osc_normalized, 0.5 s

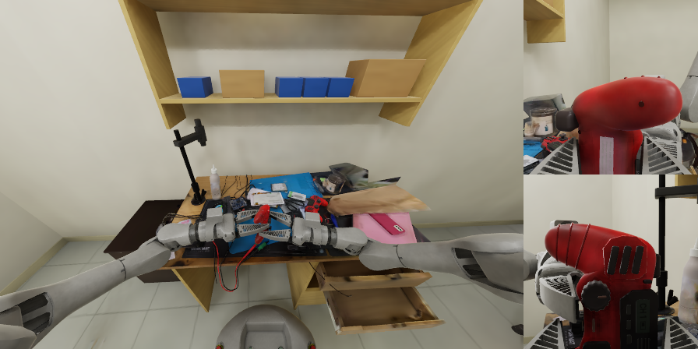R 433 9 134, 23 97 0, 97 -23 0, 91. L 430 16 164, 22 -98 0, -98 -22 -1, 57. Base. Camera 59 25 647, 81 -1 -58, 0 -100 0

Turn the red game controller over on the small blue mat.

[-0.016, -0.111, 0.027, 0.009, -0.008, 0.004, -0.59, 0.000, 0.099, -0.039, 0.008, 0.005, -0.009, 0.19, 0.000, 0.000, 0.000]
